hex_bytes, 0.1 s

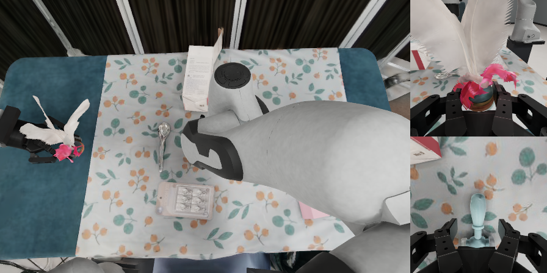R 49 759 295, -1 100 1, 96 1 -29, 60. L -370 708 245, 93 32 -16, -17 0 -99, 40. Camera 844, 0 93 36, 100 0 0

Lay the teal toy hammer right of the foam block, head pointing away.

8187ED8748007FF7EB4CA800800800800800800FFC
